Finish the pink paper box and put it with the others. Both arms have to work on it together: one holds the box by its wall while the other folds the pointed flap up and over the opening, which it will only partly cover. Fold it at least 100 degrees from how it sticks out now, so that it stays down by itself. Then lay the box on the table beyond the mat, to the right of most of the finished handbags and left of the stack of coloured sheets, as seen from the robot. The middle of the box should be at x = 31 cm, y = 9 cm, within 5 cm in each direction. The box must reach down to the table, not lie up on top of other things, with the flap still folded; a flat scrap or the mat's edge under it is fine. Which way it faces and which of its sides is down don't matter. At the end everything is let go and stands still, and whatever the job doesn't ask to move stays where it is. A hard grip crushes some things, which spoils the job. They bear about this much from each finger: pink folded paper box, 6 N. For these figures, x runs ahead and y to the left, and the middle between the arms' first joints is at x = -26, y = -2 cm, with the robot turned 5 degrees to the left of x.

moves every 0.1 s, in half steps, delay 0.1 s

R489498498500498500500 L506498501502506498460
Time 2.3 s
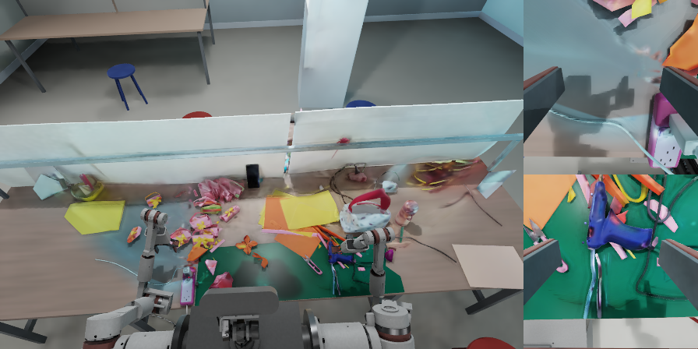C550 R587794383499596528600500505079e612790322 L383807389498600498600502505078e380786329

R474500493497494503500 L513496503505510495460
R448494489495488507500 L528494508508520490460
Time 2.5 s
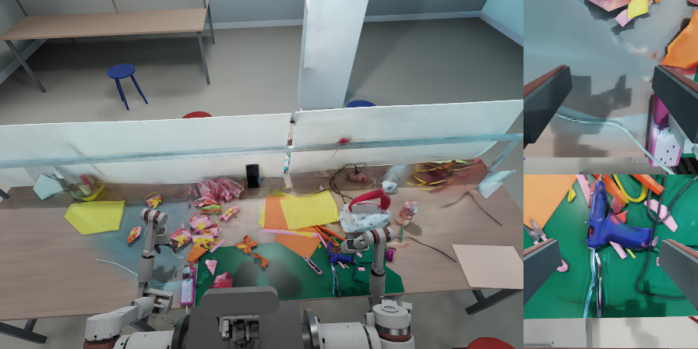C550 R587793383499596528600500505079e611790322 L384807389500600499600500502059e380786329

R425490486496482509500 L543492509511532485460
R402486485494476510500 L557490510516542478466
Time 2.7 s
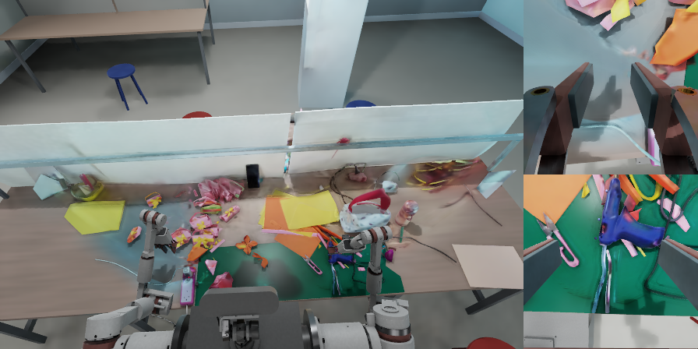C550 R580792381495596526599503510079e608789325 L388806390504600502600496492027e380786328

R387484482492472512500 L568488510517548476480
R379484480492470512500 L570486511519552473500
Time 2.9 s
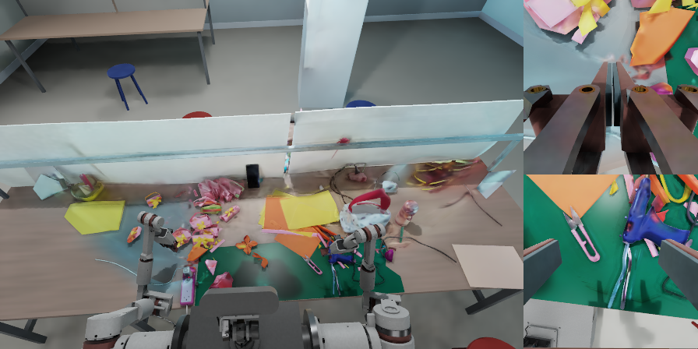C550 R570790379489597523598507520079e601789329 L394805391514599506596488474001e380787327

R376488478490472512500 L572486513519554473500
R376492476491472514500 L570488511519552473500e513506495
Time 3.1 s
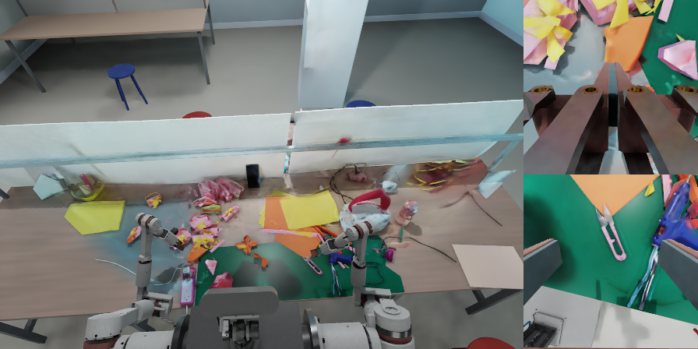C550 R557789377483597519595511530079e593789332 L403804393526596509586481453000e380788326

R378494476493470514500e433496513 L570492509517550474500e516504497
R378498476492470512500e436496508 L572494511517550474500
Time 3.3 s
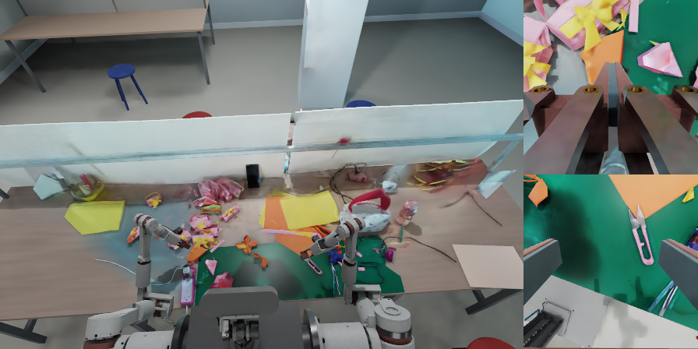C550 R544788374476596514590517540079e585788334 L410802394538592510572477435000e381788325

R380502477490472512500 L572496511519552473500
R380506475490472512500 L570498509517552474500
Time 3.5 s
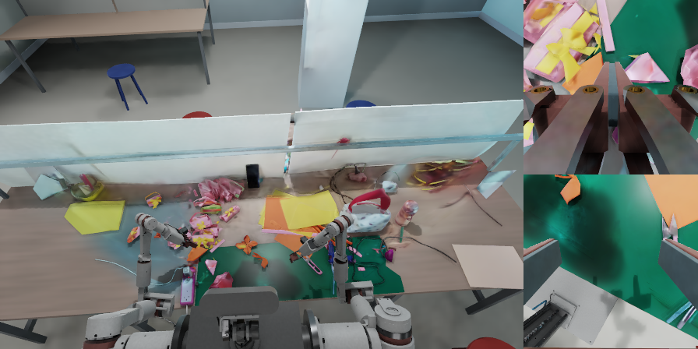C550 R531787372471595508585522548079e578788335 L418802395549587507554476420000e382788325

R378508474490470512500 L570500509517552474500
R379508473490470512500 L570502511517552476500
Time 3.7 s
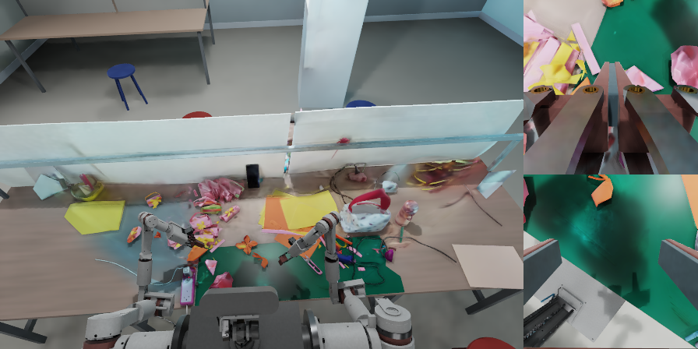C550 R519788370466594502578527557079e571787335 L426802396558581501534477409000e381788326

R381506473490470512500 L570506511517552476500
R379506471490470512500 L570506511517552474500
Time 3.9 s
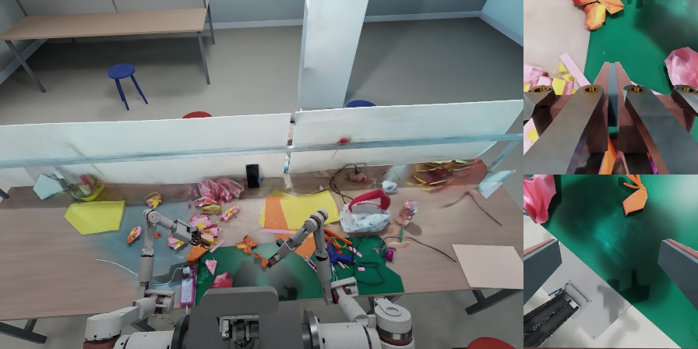C550 R506788367462592495570532564079e564786334 L434803397566575494512482402000e382786328

R378508474490472512500 L570506509517552474500
R379508473492472512500 L557504508514542479500
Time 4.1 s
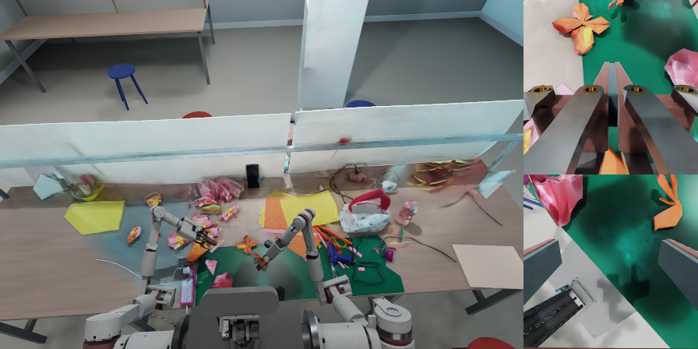C550 R493789365459590488561537570079e558785334 L441804398571569485490489401000e382784332

R381510471490470512500e463480510 L547504508511534483500
R385518472490472510500e472480514 L532504507508524490500
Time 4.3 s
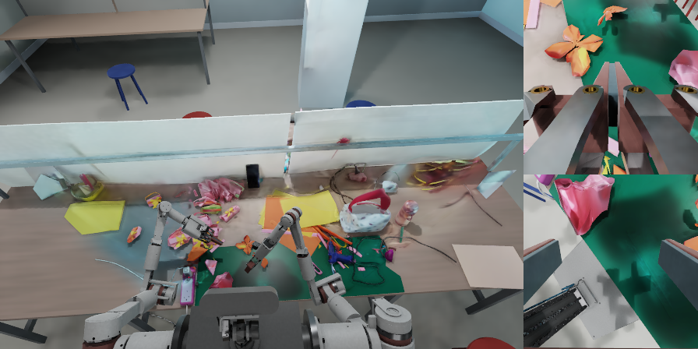C550 R480789362456588481550542575079e552783334 L447804399573564477474495404000e384781336

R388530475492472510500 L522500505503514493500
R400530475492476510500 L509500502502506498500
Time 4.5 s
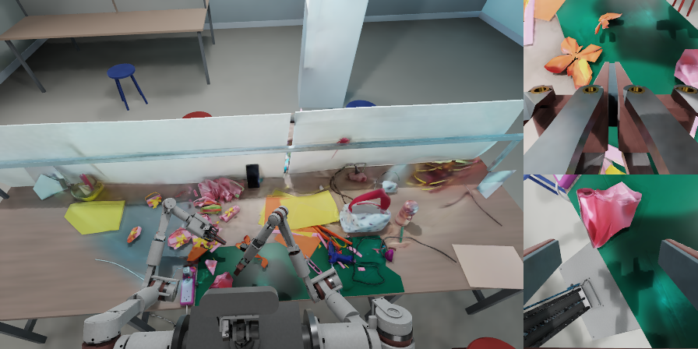C550 R468792360455585473541546579079e549781336 L450805399574562473466499406000e385779339

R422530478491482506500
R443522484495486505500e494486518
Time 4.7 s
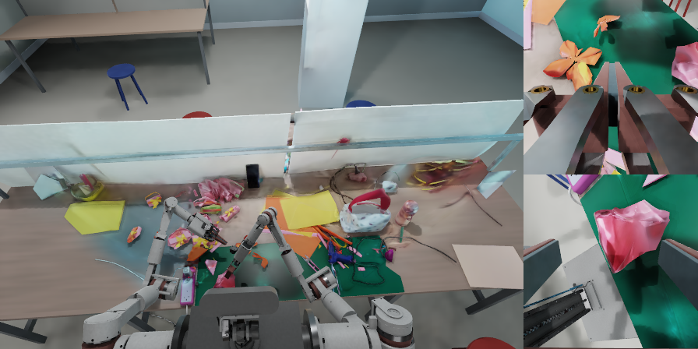C550 R459795358455583468532549581079e545779336 L451805399574561471464499407000e385778340

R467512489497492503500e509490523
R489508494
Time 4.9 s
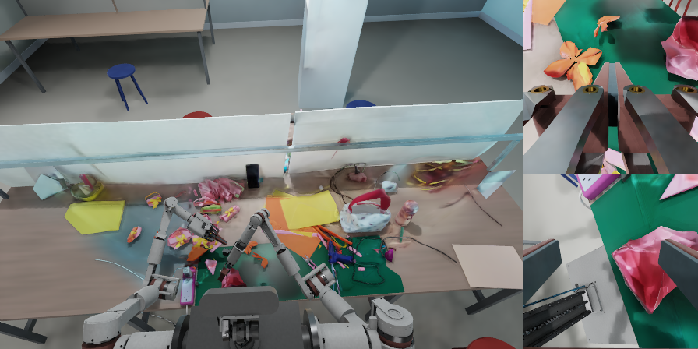C550 R453796356455582464527551582079e544777337 L451805399574561471464500407000e385778340

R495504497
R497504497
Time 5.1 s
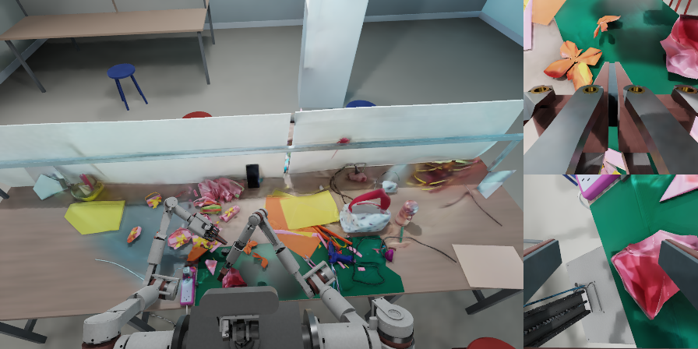C550 R452796357455582464526551582079e544777339 L451805399574561471464500407000e385778340

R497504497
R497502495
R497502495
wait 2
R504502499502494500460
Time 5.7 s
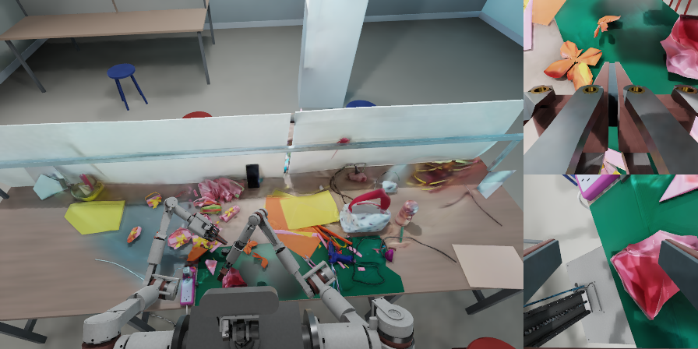C550 R452796357455582464526551582079e544777339 L451805399574561472464500407000e385778340

R507504496504486499460
R517512494506474499460
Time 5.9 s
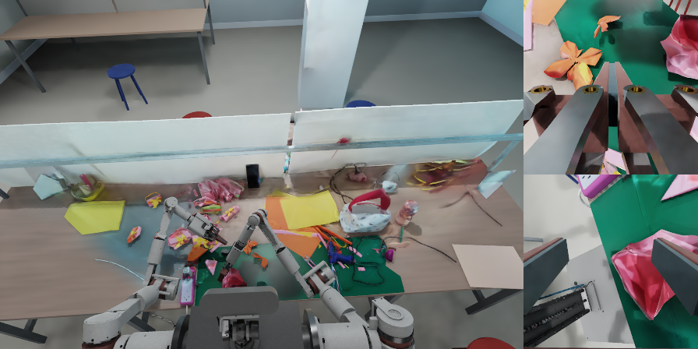C550 R452797356456582463524550583060e544776339 L451805399574561472464500407000e385778340

R525514492510462498474e517476539
R527516492511456495490e513470542
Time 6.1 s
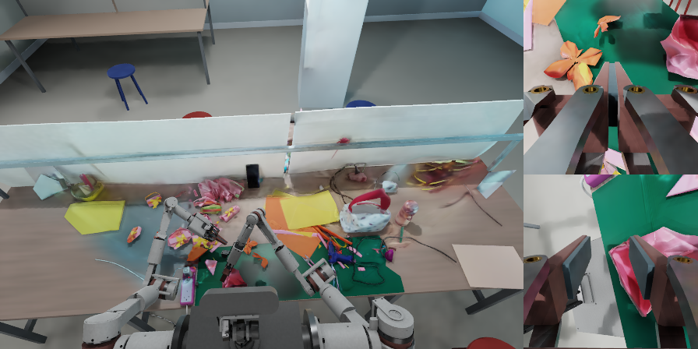C550 R454798355461583460513548587031e545775342 L451805399574561472464500407000e385778340

R533518493513454495500
R529516492511458495500
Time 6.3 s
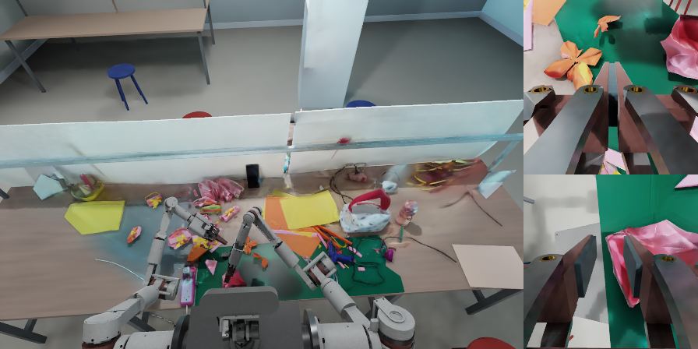C550 R458800354470586458498544590025e546772346 L451805399574561472464500407000e385778340

R525516492511460495500
R518510496508472498500
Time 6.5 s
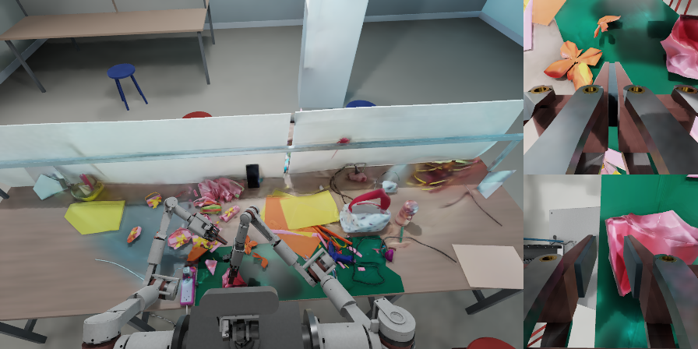C550 R462802353478588457484540590025e546770348 L451805399574561472464500407000e385778340

R512506497503482497500
R506504499502492498500
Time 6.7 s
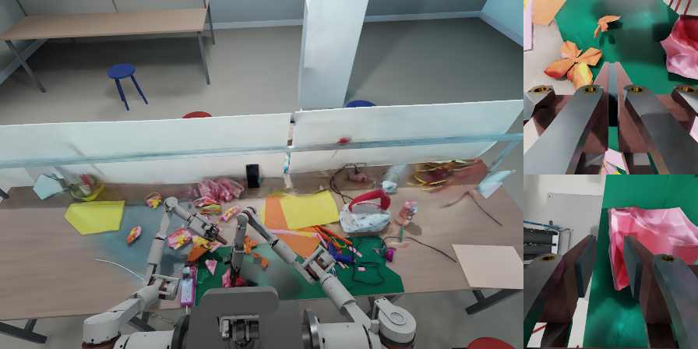C550 R464803353483589458476538589025e546768349 L451805399574561472464500407000e385778340

hold
hold
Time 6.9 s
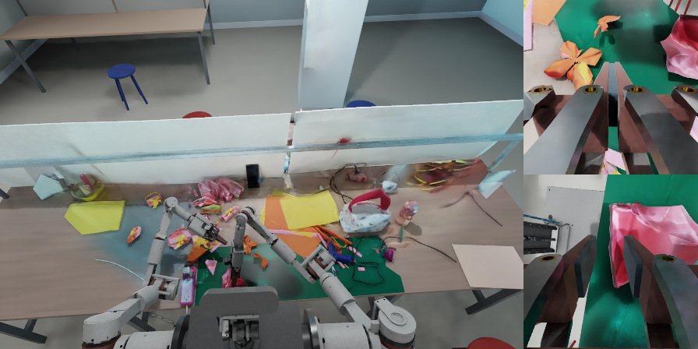C550 R464803353484589458474538589025e545767350 L451805399574561472464500407000e385778340

hold
R497510495
R494518491
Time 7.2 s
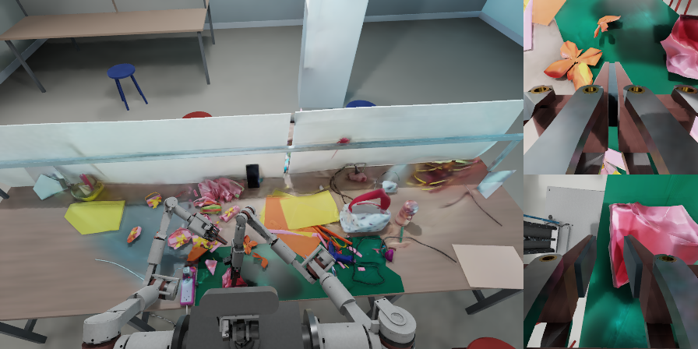C550 R464804353484589458474538589025e545768350 L451805399574561472464500407000e385778340

R493524487
R492530483500500498500
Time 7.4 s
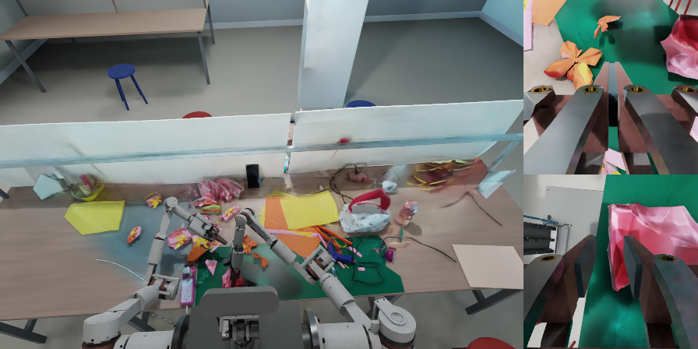C550 R463806352485589458475538589025e545768349 L451805399574561472464500407000e385778340

R495530485
R495526487
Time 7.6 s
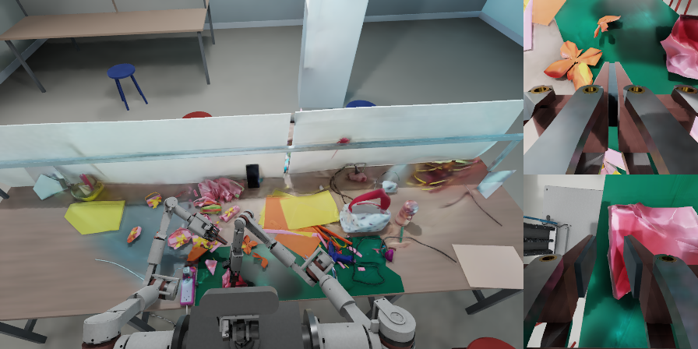C550 R463809350485589458475538589025e545770347 L451805399574561472464500407000e385778340

R497524486
R497520488
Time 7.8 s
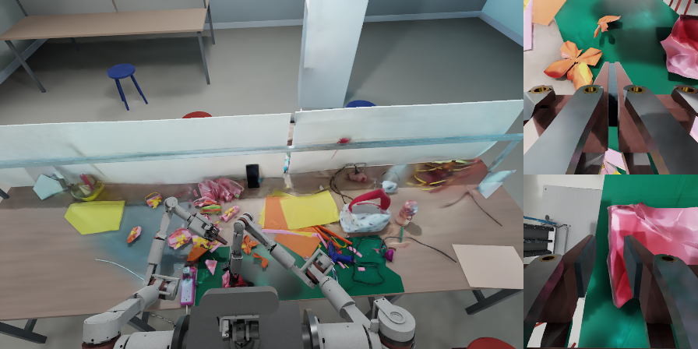C550 R462812349485589458475538589025e545771346 L451805399574561472464500407000e385778340

R499510494
hold
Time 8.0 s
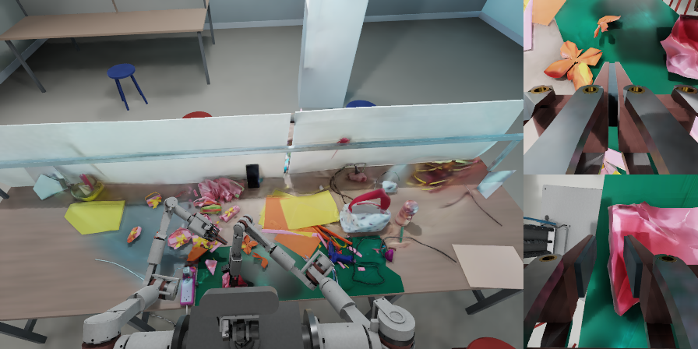C550 R462813348485589458475538589025e545772345 L451805399574561472464500407000e385778340

hold
hold
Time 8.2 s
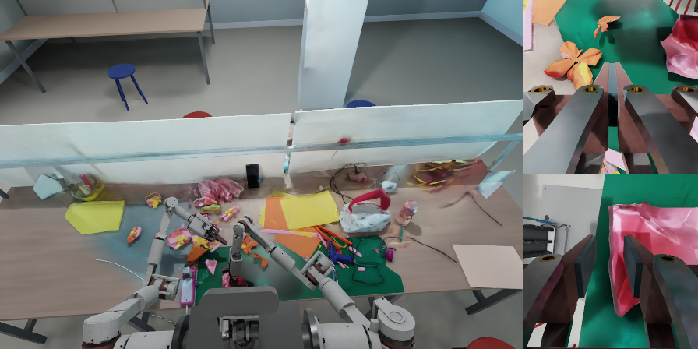C550 R462814348485589458475538589025e545772345 L451805399574561472464500407000e385778340

R500500500500500500491
R500500500500500500491
R500500500500500500494
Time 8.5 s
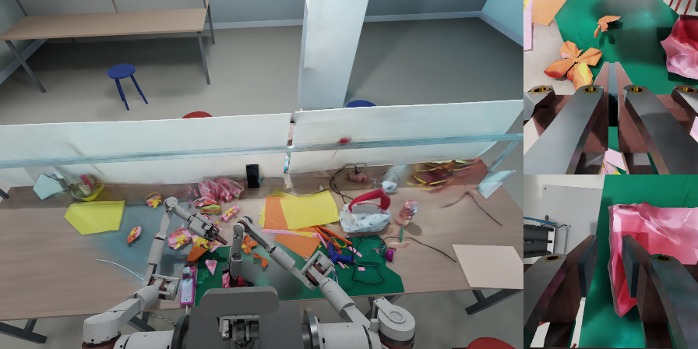C550 R462814348485589458475538589019e545772345 L451805399574561472464500407000e385778340

hold
hold
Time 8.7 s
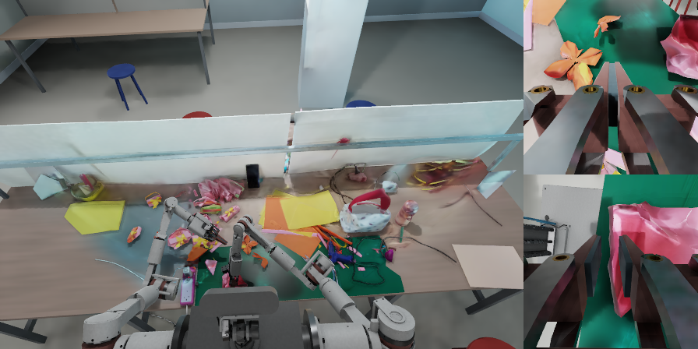C550 R462814348485589458475538589016e545772345 L451805399574561472464500407000e385778340

hold
R500500500500500500492
R500502500500500500492
hold
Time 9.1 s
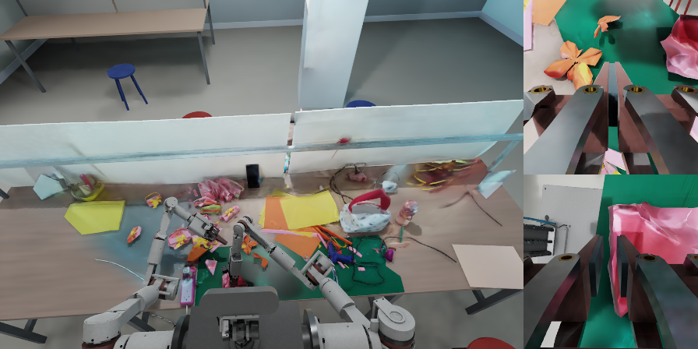C550 R462814348485589458475538589009e545772345 L451805399574561472464500407000e385778340

hold
hold
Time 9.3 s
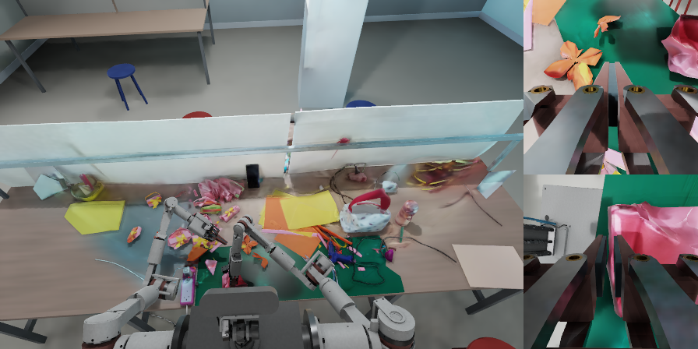C550 R462814348485589458475538589006e545772345 L451805399574561472464500407000e385778340

hold
R500492500 L501512494497494495500
R500486500 L503524487495488489500
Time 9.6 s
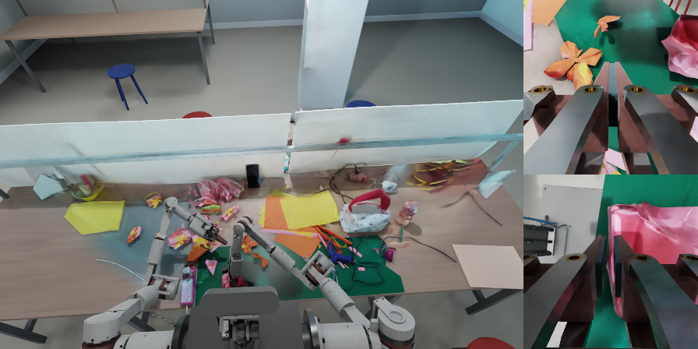C550 R462814348485589458475538589006e545772345 L452805400574561472465500406000e385779339

R501478504 L504528483495486487500
R501470506498504500500 L504530481495486487500
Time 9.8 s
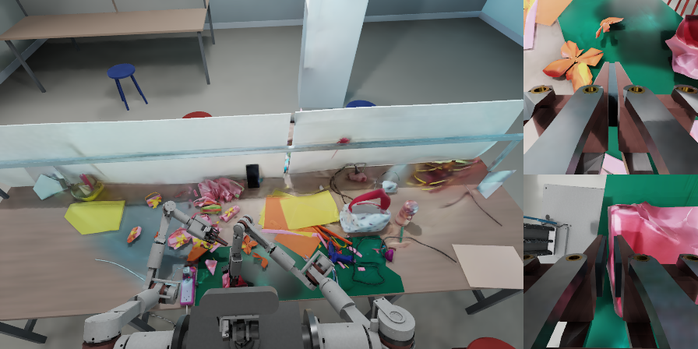C550 R462813348486589457475538589006e545772345 L452807398578557475469500405000e385782335

R501476514496514501500 L501518487496492493500
R501486522494520501500 L499506496
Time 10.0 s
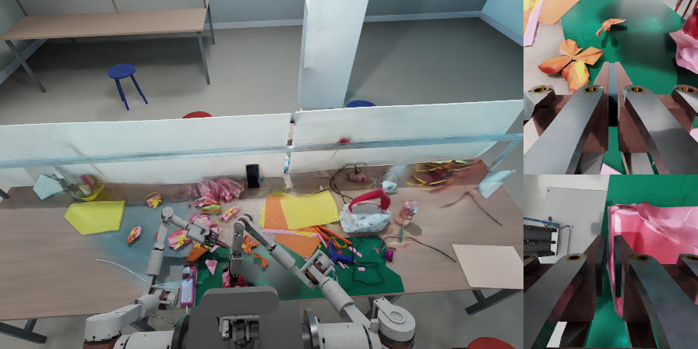C550 R462809348484589457477539589006e545771346 L452810396581554478474500404000e386785331

R504488530493526504500
R508490535493532504500
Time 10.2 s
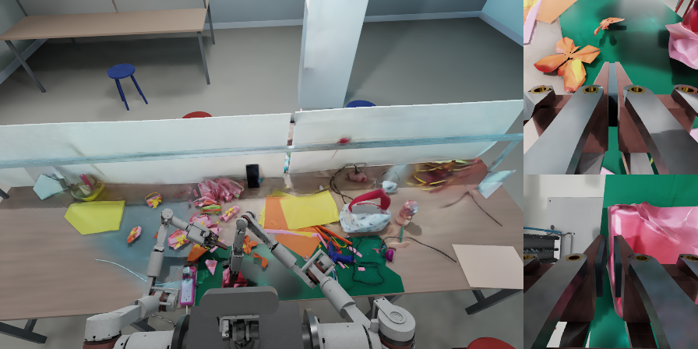C550 R462807351480588457484541590006e546771346 L452811396582553478474499403000e386786330

R508492537490534502500e532508507
R507490539490534502500e532508507
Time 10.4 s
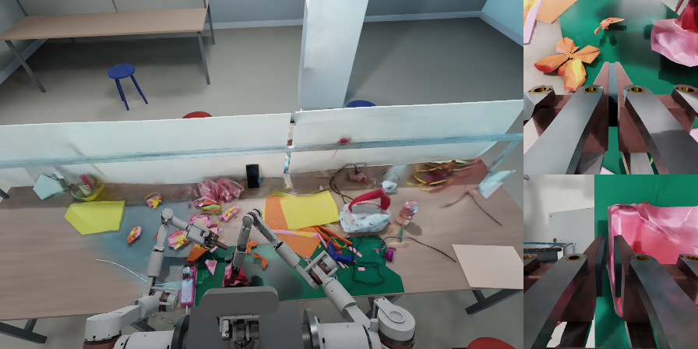C550 R462806355473586457495544590006e549773347 L452811396582553478474499403000e386786330

R508492535492530502500
R506492529492526502500
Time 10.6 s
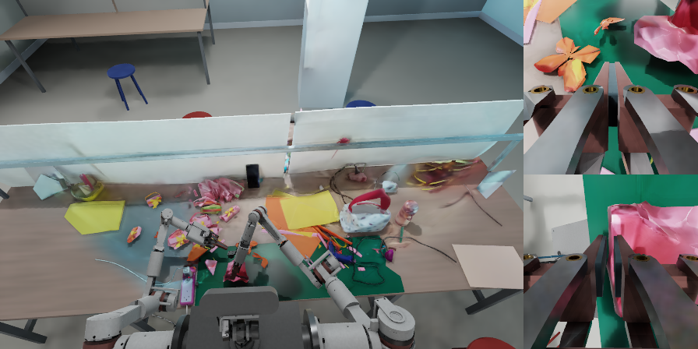C550 R463805359467584457506547588006e552773347 L452811396582553478474499403000e386786330

R504496520494516501500
R503496512496510501500
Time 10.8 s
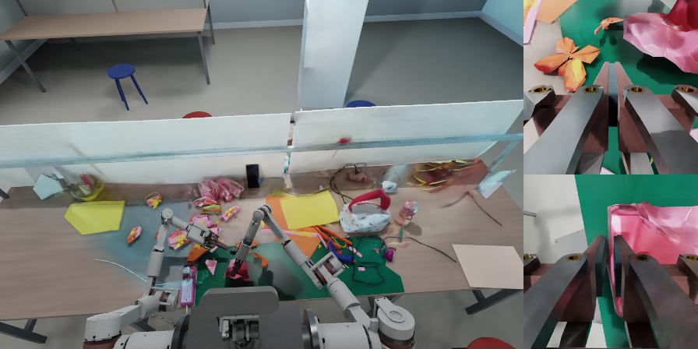C550 R463804362463583458513549586006e554774347 L452811396582553478474499403000e386786330

R501498506
hold
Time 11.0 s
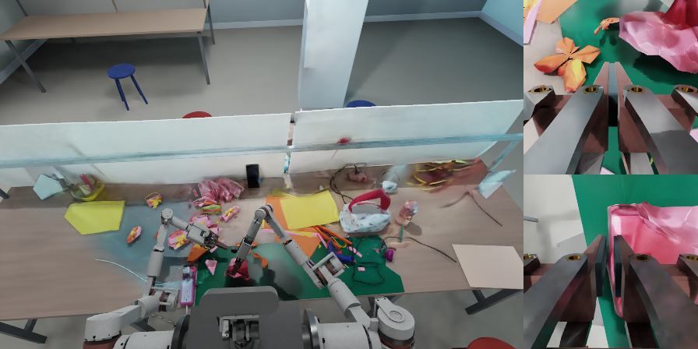C550 R463804363462582458516550585006e555775347 L452811396582553478474499403000e386786330

hold
hold
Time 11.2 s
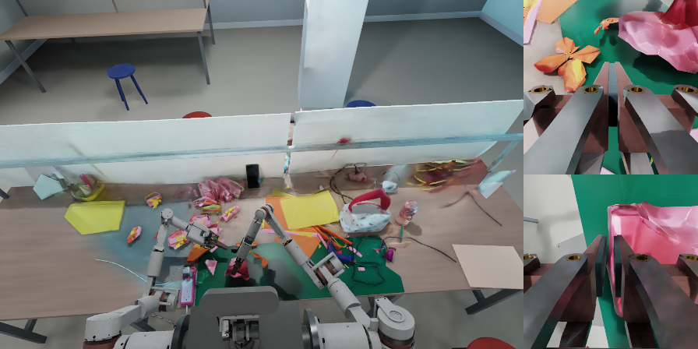C550 R463804363462582458516550585006e555775347 L452811396582553478474499403000e386786330

L508504498502498500500
L518508496
L533518493503500497500
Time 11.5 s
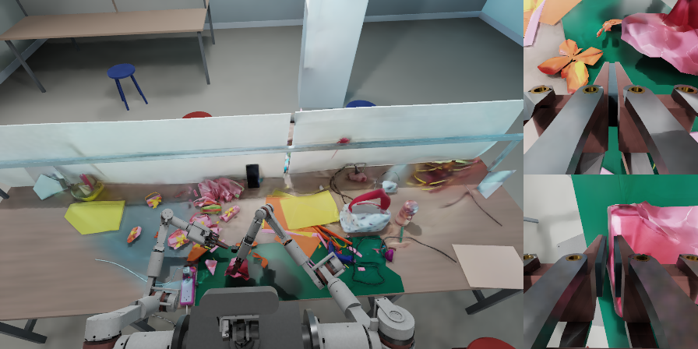C550 R463804363462582458516550585006e555775347 L453811396582553479475500403000e386786329

L547526490
L548524485502498498500
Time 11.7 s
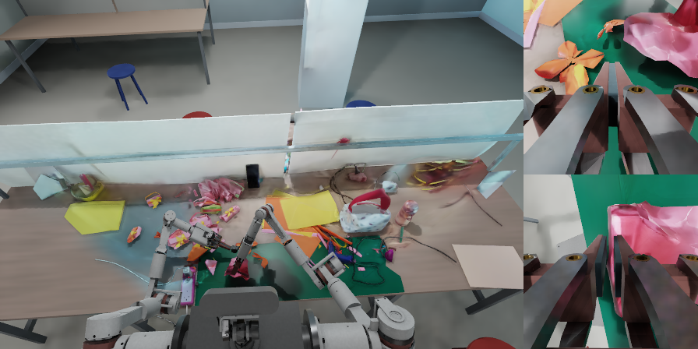C550 R463804363462582458516550585006e555775347 L457813396583552480475501403000e388788328

L544518484
L539514481
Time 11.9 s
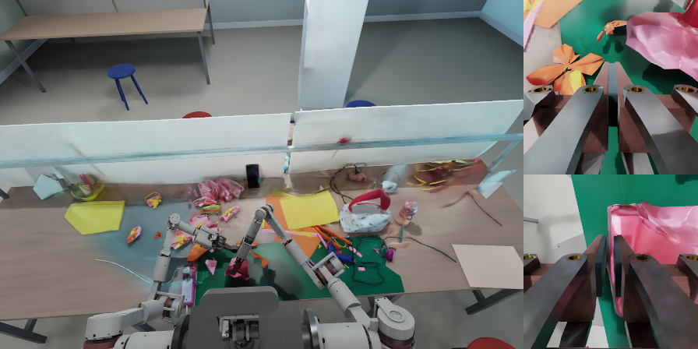C550 R463804363462582458516550585006e555775347 L462815394583552481476502403000e391789325

L535508482
L524496487
